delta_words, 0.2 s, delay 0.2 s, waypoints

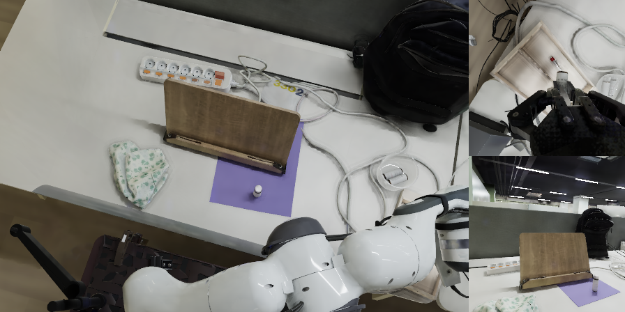R 535 1198 118, -16 98 9, -33 -14 93, 23. Camera 1322, 0 96 30, 100 0 0

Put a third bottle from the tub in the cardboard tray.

R right 16 down 33 near 96 ccw 14 tipleft 1 close 23
